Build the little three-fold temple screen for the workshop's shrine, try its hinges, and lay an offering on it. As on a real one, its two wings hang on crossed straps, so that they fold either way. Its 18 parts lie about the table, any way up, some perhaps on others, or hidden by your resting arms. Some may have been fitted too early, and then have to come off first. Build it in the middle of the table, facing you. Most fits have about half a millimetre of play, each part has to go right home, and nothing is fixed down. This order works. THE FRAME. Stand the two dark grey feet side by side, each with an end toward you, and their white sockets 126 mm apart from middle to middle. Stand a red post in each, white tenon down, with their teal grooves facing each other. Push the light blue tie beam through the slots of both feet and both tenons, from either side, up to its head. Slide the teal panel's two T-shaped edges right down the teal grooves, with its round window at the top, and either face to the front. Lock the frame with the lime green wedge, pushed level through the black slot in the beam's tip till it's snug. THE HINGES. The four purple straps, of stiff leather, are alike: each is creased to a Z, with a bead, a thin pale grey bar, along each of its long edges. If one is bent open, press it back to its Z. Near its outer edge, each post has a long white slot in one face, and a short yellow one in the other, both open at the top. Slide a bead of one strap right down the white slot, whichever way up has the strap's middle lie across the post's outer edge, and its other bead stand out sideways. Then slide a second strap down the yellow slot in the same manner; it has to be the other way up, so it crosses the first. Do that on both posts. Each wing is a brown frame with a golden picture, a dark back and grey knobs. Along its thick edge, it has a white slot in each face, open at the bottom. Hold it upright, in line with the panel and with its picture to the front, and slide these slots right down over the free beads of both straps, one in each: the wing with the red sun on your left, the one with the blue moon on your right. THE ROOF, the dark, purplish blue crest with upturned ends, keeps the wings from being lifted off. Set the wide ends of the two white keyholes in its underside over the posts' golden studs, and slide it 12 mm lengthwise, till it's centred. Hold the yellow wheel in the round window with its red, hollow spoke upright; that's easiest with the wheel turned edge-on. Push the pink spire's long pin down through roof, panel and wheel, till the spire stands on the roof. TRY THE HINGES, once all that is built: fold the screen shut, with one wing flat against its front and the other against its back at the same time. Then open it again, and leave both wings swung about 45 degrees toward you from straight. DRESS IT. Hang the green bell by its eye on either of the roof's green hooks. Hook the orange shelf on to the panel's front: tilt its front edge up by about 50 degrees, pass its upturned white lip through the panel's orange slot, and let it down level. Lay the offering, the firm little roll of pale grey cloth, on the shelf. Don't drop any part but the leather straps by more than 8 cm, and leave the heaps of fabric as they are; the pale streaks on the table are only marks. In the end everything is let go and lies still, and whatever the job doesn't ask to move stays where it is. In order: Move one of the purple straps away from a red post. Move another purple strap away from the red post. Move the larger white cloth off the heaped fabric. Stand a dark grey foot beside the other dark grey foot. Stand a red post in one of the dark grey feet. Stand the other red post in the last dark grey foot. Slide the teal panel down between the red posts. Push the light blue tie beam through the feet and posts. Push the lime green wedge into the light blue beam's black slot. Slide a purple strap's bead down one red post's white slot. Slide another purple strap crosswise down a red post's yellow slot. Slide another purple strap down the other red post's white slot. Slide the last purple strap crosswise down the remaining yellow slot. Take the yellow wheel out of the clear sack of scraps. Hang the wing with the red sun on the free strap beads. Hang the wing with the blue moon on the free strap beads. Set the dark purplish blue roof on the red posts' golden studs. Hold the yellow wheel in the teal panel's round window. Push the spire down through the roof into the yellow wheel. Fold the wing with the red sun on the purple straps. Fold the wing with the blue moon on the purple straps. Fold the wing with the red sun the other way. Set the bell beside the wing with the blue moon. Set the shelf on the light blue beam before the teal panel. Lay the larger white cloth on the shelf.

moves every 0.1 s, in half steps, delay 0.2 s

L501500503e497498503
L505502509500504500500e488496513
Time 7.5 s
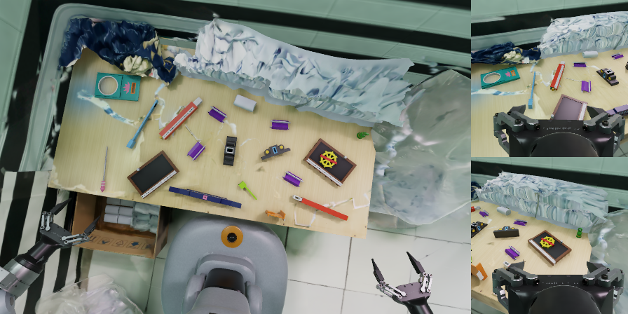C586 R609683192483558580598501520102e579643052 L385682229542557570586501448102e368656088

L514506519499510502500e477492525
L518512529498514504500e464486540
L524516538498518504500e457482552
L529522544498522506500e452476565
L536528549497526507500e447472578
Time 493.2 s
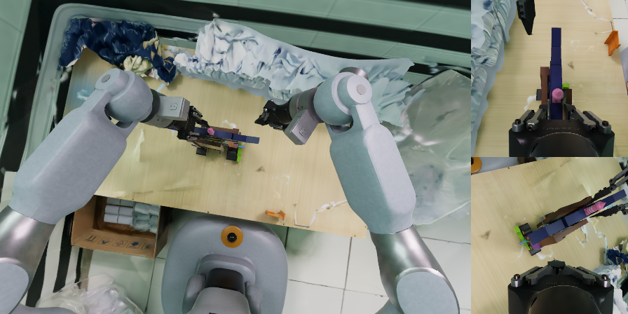C586 R512678290453588504429460558000e576611200 L479681282542590491482498402028e406587212

L503508499e507496499
L503504499
hold
hold
hold
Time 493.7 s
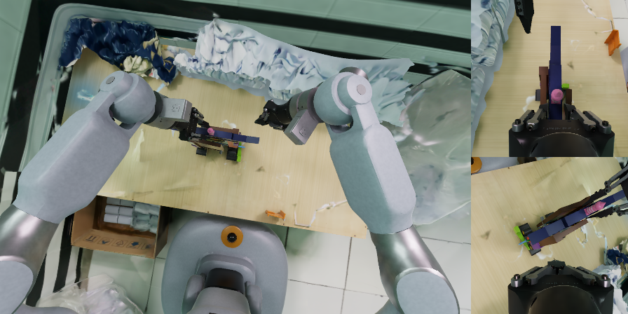C586 R512678290453588504429460558000e576611200 L479683281542590490482498402028e407587212

L502502501
L502504501
L505512498
L508522497
L507524494
L504520495
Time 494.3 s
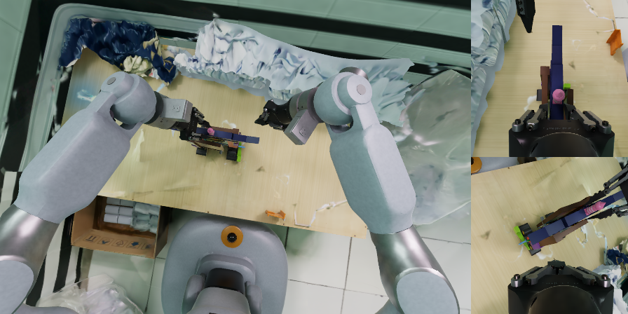C586 R512678290453588504429460558000e576611200 L480685282542590491482499402028e407587213

L502512496
L501512498
L501512498
L501512498
L501512498
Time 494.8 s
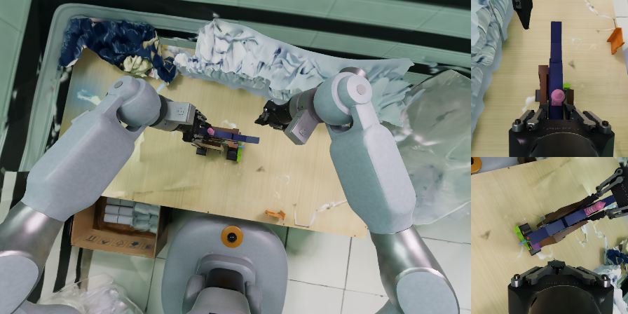C586 R512678290453588504429460558000e576611200 L481688281542590491482498402028e407588213

L500514500
L501514498
L501510498
L500506500
L498504499
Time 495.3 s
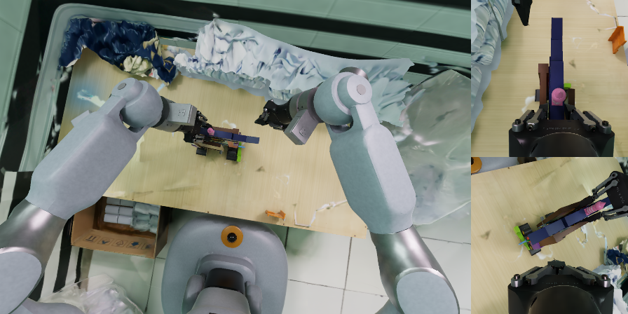C586 R512678290453588504429460558000e576611200 L481690281542590491482498402028e407589214

hold
hold
L499506502502500501540
L499512502502500501540
L499508497499500502540
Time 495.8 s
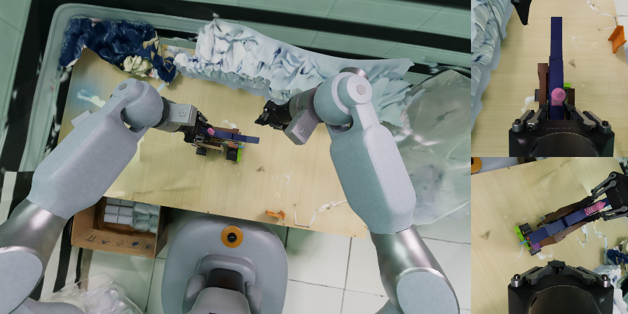C586 R512678290453588504429460558000e576611200 L481691281542590491482499402039e407589214

L499506497499500502532
L491462501500500500520
L483422504500500500510
L479396513
L482398512
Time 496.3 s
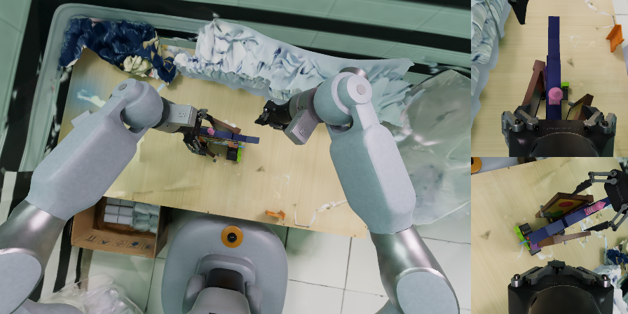C586 R512678290453588504429460558000e576611200 L479685281541591490481498402089e407588213

L490440509
L497478507
hold
hold
hold
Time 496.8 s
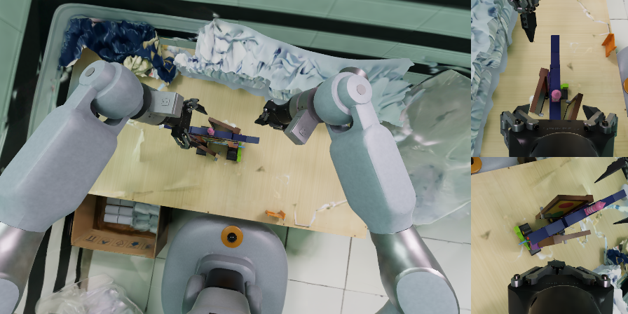C586 R512678290453588504429460558000e576608199 L477672282541591491481499402090e406583209

R519476516503508499500e499484497
R570414552510526497500e501442481
R630332590523548496500e504396458
R675270601533560494500e506374438
R619346557523536496500e502422458
R600358536522530498500e501436460
R583386525515528500500e499448465
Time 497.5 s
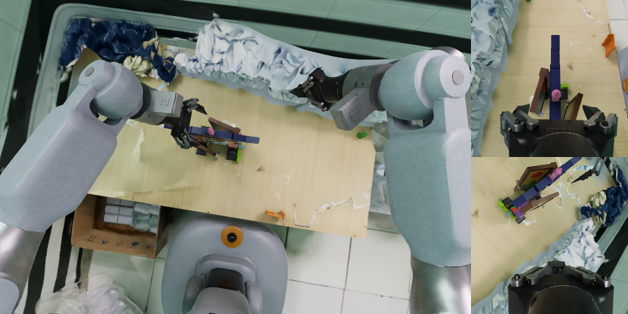C586 R538642306460585534451449571000e577592192 L477672282541591491481499402090e406583209

R556414516513516499500e498468478
R518478503
R503504499
hold
hold
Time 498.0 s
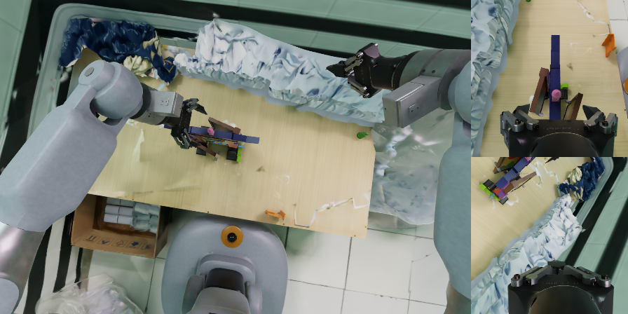C586 R548628309465583544459444572000e577584187 L477672282541591491481499402090e406583209

L500500500500500500460
L500500500500500500460
L500500500500500500460
L500500500500500500460
L500500500500500500460
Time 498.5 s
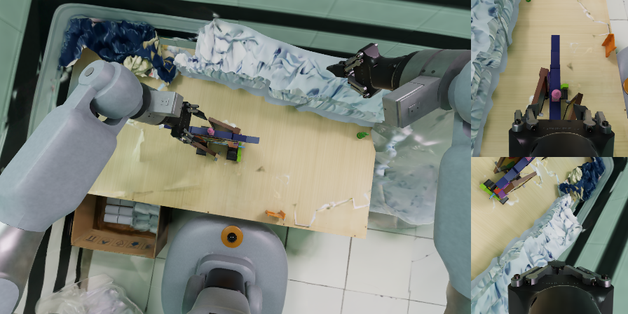C586 R549628309465583544459444572000e577584187 L477672282541591491481499402049e406583209

L500500500500500500465
L500500500500500500481
hold
hold
hold
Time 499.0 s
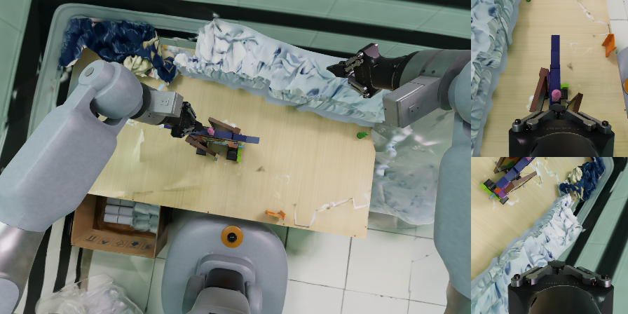C586 R549628309465583544459444572000e577584187 L477672282541591491482499402000e406583209

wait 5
L498474532513504501500e504498500
L491424587534514501500e510490497
L492404600540516501500e515488495
L497438555522506500500e508490497
L503482514
hold
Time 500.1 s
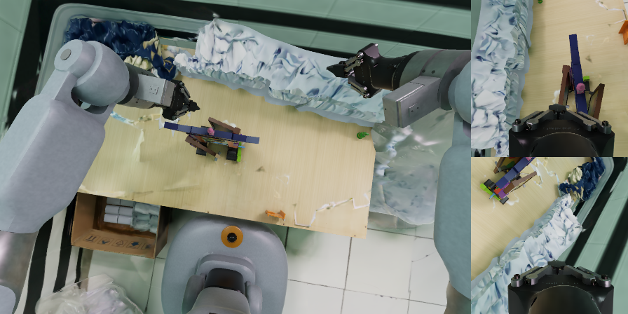C586 R549628309465583544459444572000e577584187 L474659297540591506474518405000e408582209

hold
hold
L505532493498508510500e526502511
L511600479490522530500e583514534
L510650465483534547500e629530548
L504626469486528540500e610532538
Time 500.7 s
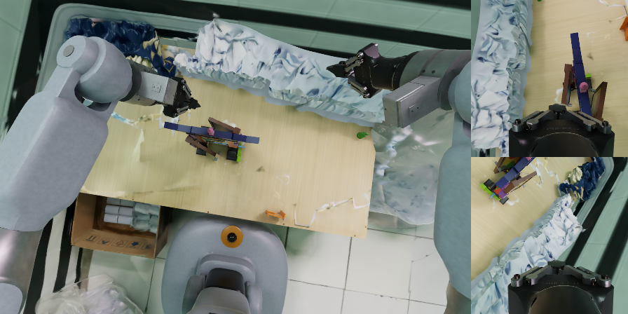C586 R549628309465583544459444572000e577584187 L476667295532595501466513407000e414582211

L495554491494510519500e548516515
L490508504
L495496507
L497500503
hold
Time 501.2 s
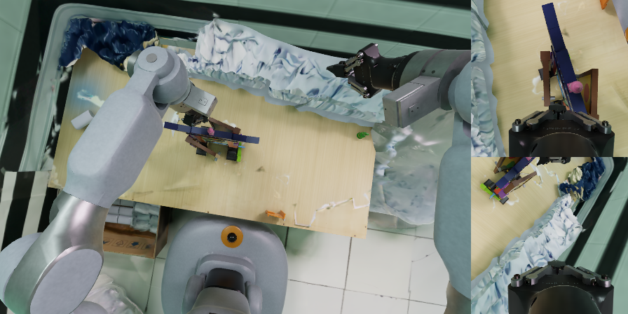C586 R549628309465583544459444572000e577584187 L477683291514599492453499412000e429587217

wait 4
L503528497
L508556497
L506556490
L506538491
L521516524511498494500e483514506
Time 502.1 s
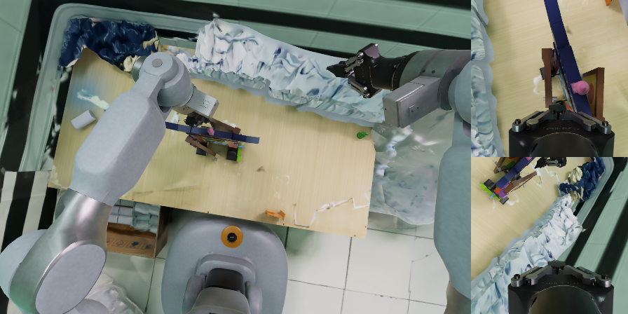C586 R549628309465583544459444572000e577584187 L477691290514599492454500411000e429589218

L533506550519496486500e475516507
L533498535512498486500
L540498523504500495500
L557498519
L570500513e536532517
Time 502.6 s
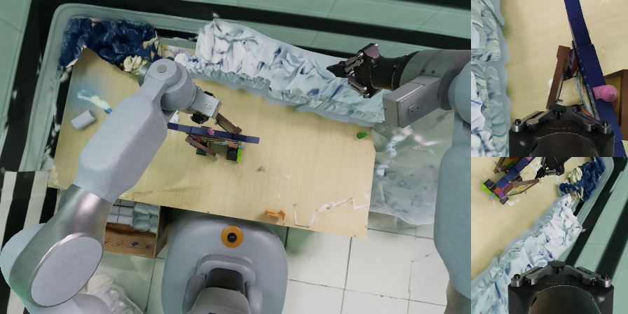C586 R549628309465583544459444572000e577584187 L483693298520598502456511411000e429593220

L565498509e529530514
L566498497
L565498490
L548498489509502499500
L533498494517504500500
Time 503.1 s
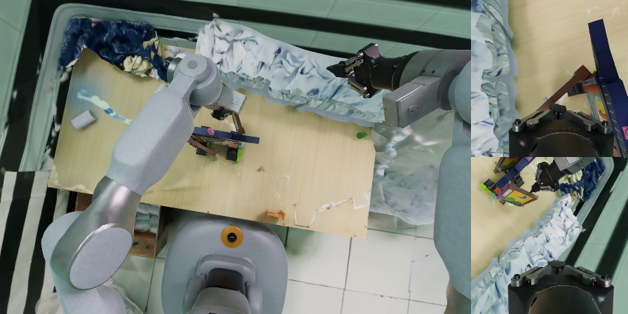C586 R549628309465583544459444572000e577584187 L499693299520598502456511411000e436597222

L522496488518506503500e473476491
L522498488518508503500e470484494
L543498479510506497500
L551498475
L553498481
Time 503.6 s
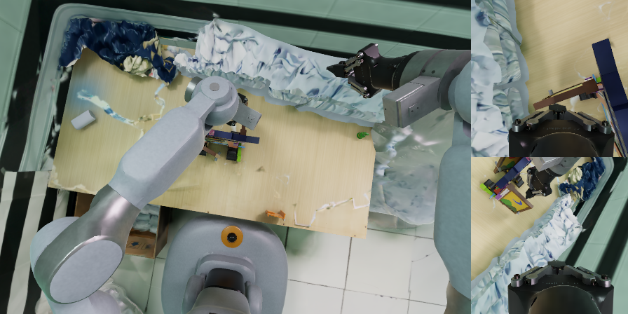C586 R549628309465583544459444572000e577584187 L506693298519597516453524415000e435594221

L555498486e521522511
L555500481e515526510
L560500470
L555498460
L552498452
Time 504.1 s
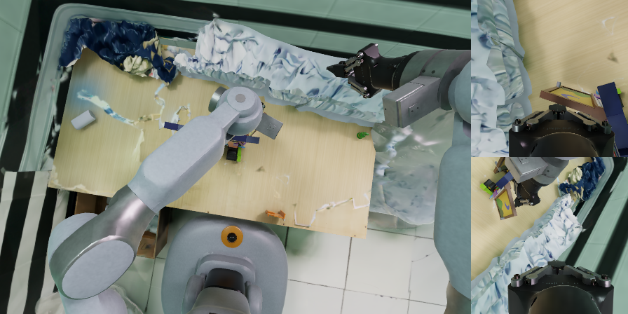C586 R549628309465583544459444572000e577584187 L519693294519597516453524415000e439596221

L535498456506508507500e507498499
L520498463515516517500e506494496
L519500458515516517500
L519498458515516517500
L511498461512522513500
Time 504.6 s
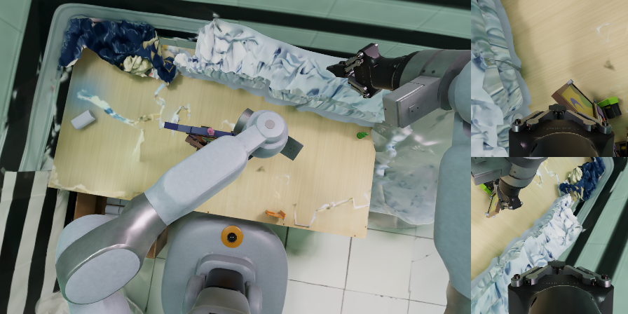C586 R549628309465583544459444572000e577584187 L526694285512596524445526421000e442594220

L502500464505528509500e485496500
L497500464501528507500e474504507
L502500458500526506500
L501500440500516504500
L494498431e468494500
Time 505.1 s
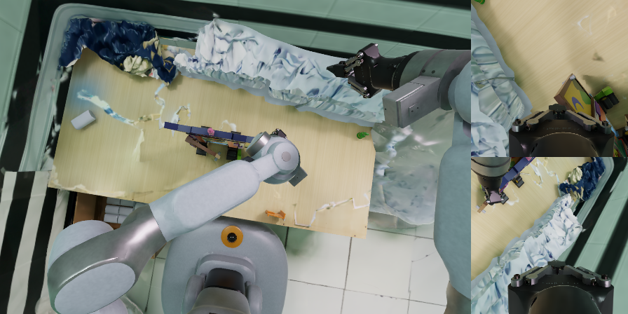C586 R549628309465583544459444572000e577584187 L527694276509596528426525437000e440591219

L476498432e452498502
L464502434
L455500451
L458498461
L471500475
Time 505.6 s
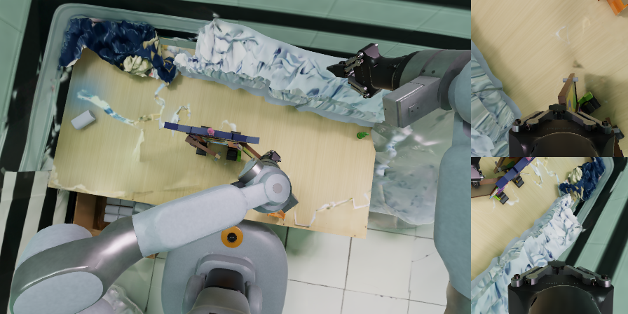C586 R549628309465583544459444572000e577584187 L519694262509596528425525439000e432589218

L489500489
L497500497
L499460491
L499422480
L505438489
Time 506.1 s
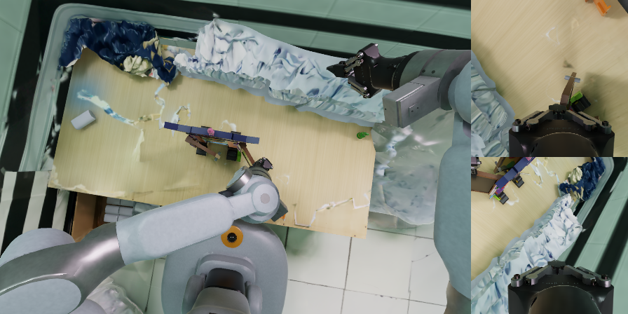C586 R549628309465583544459444572000e577584187 L515692258508596527425523438000e426586216

L504478495
L500500496
hold
hold
hold
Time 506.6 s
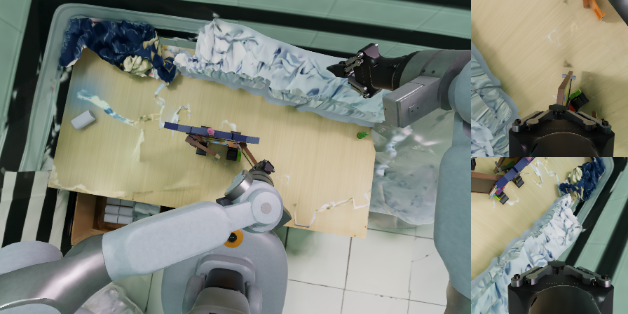C586 R549628309465583544459444572000e577584187 L516684256509596528425524439000e425581212

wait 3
L475492509501504509500e503488493
L415472534504512532500e506464474
L364444559510514549500e508446458
L380440555511508543500e507454462
L443468529507500520500e503478482
L489494506
hold
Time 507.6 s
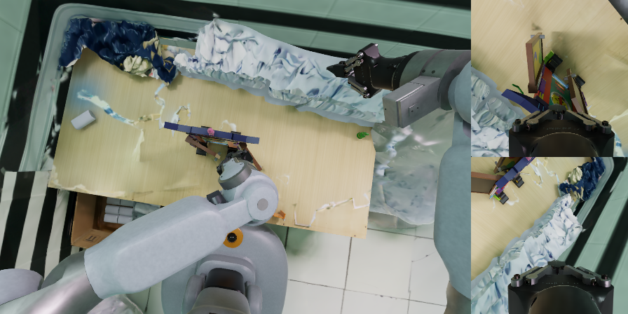C586 R549628309465583544459444572000e577584187 L493675265483593532416503446000e426574207

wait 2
L482522508501502507500e503510510
L453560515504504523500e515528526
L446574510502504527500e520534530
L475546498499502513500e512520518
L494510498
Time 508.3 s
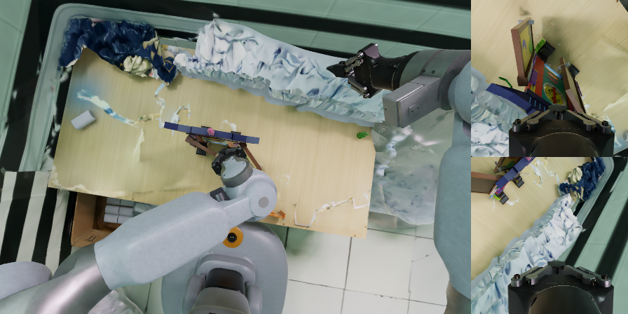C586 R549628309465583544459444572000e577584187 L485684268472589535415494448000e428576209

hold
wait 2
L494524510
L485550520
L480552518
L485536511
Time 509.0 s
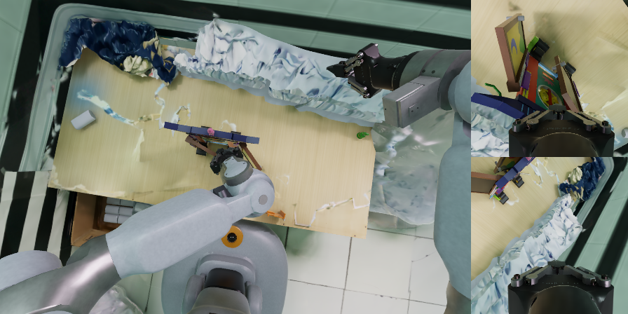C586 R549628309465583544459444572000e577584187 L484689270472589536415494448000e428579212

L474516483
L459508457
L468502461
L461502473
L444500477
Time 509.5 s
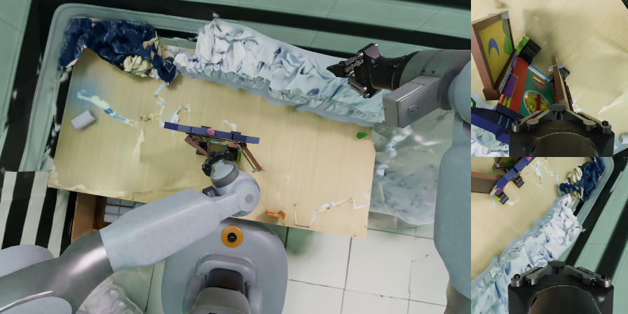C586 R549628309465583544459444572000e577584187 L477694265472589535415493448000e423581212

L435502484
L438502492
L443502503
L447500509
L452500511
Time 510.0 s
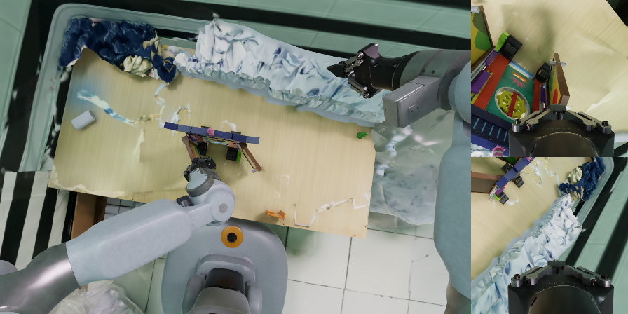C586 R549628309465583544459444572000e577584187 L462694263472589535415494448000e412579208

L455502510
L455502510
L454500512
L453500515
L452500517
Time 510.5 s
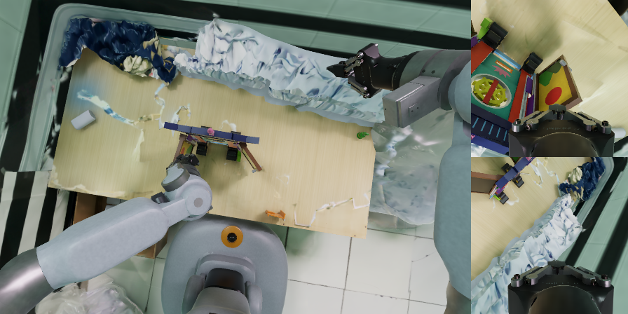C586 R549628309465583544459444572000e577584187 L451694266472589535415493448000e403579204

L450502521e476498484
L454500529
L469498522
L488500508
hold
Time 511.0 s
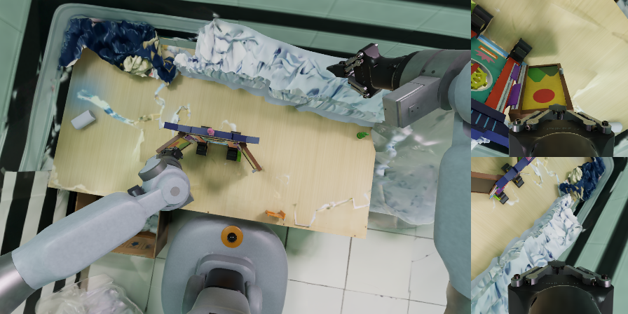C586 R549628309465583544459444572000e577584187 L440694271472589535415493448000e397579201

L511464483
L525428465
L525444480
L510482496
hold
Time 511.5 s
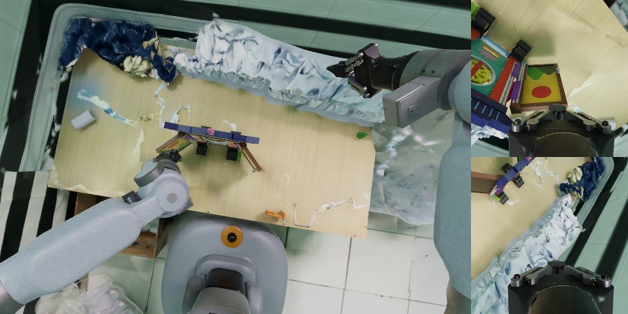C586 R549628309465583544459444572000e578584186 L443685267472589536415494448000e396576198

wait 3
R503508499498502504500e505502498
R512526498499506513500e522508489
R526554493498512525500e544514477
R546582482493518538500e564522464
R563606472491528548500e575532453
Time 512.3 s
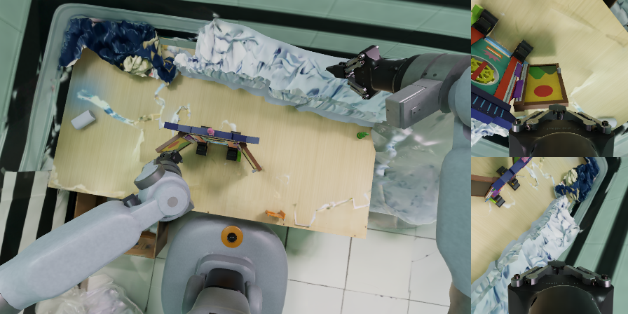C586 R550632309458578546468440573000e583586183 L443685267472589535415493448000e396575197

R582630464488538556500e585538440
R597650449484548560500e587546430
R615666435481558563500e584552420
R624678419480566565500e579554413
R629690401475572561500e568556411
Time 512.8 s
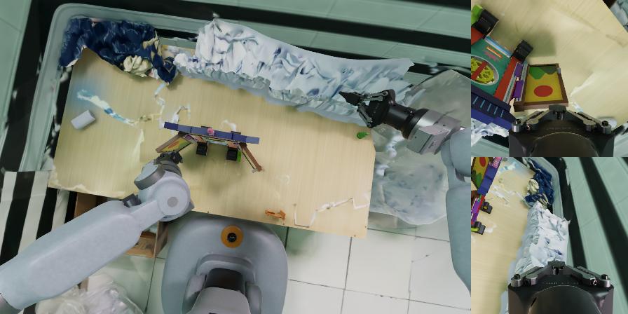C586 R571662301442554562531445577000e602596168 L443685267472589535415493448000e396575197

R619696382470574557500e557554413
R601684375471568549500e545550421
R575664375473558539500e532542433
R549628395478544528500e521532448
R521578433484526517500e513520469
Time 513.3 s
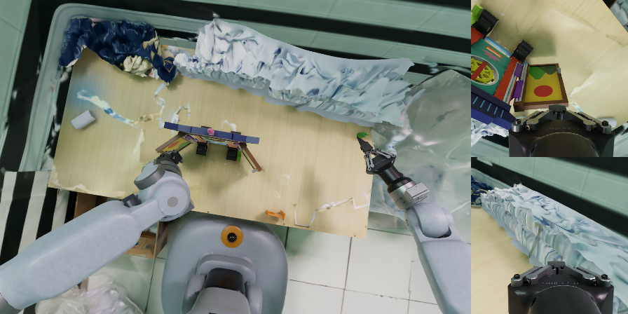C586 R602707274467546583590489542000e616608149 L443685267472589535415493448000e396575197

R504530474493510508500e505508489
R500504496
hold
hold
hold
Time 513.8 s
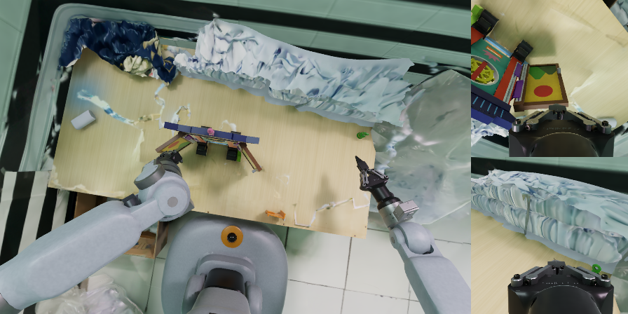C586 R604716265473549583595498532000e618612146 L443685267472589535415493448000e396575197

R517508511496506498500e497502512
R555530540489518495500e493508538
R591556569480532492500e487520570
R597576580473542493500e479536589
R570588572472540499500e476550592
R536586554477532504500e475556578
R515564528484520502500e482542549
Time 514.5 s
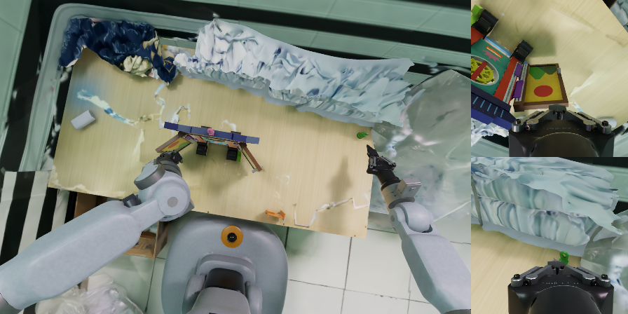C586 R623731280498565576600499503000e615616157 L443685267472589535415493448000e396575197

R504530510493508501500e492520520
R503508503
hold
hold
hold
